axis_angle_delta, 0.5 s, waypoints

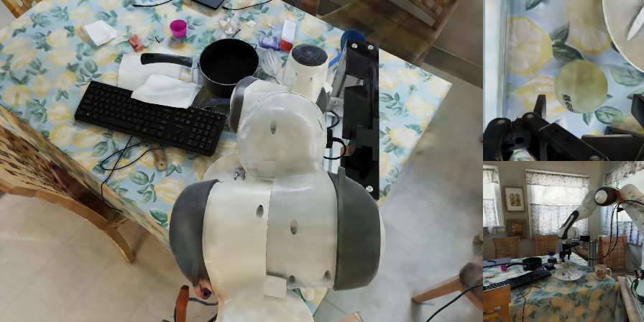R 572 -300 82, 0 0 -100, 34 94 0, 83. Camera 136 -8 971, 43 -15 -89, -34 -94 0

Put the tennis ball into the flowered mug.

position: -0.1 0.0 -1.4; rotation: -0.01 0.04 -1.00 0.3; gripper: 8.4
